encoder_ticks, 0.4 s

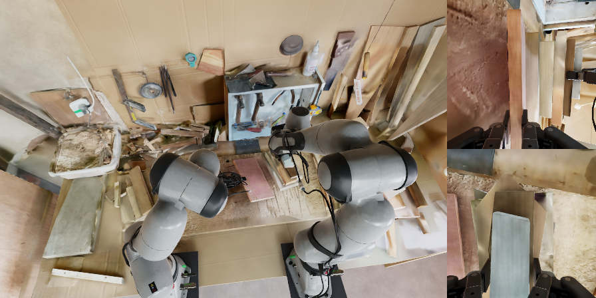R joints 2 3 0 -142 0 144 -11, 474 -287 109, 0 0 -100, 21 -98 0, 52. L joints -66 28 37 -147 -130 107 70, 389 -66 56, 22 -90 -38, 9 -37 93, 17. Camera -153 49 1174, 55 -2 -83, -8 -100 -2
2071,2079,2051,434,2053,3685,1923,52,1296,2368,2472,374,570,3260,2842,17

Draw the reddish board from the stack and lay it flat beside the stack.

2070,2079,2051,435,2053,3685,1923,89,1282,2361,2475,382,576,3304,2828,50
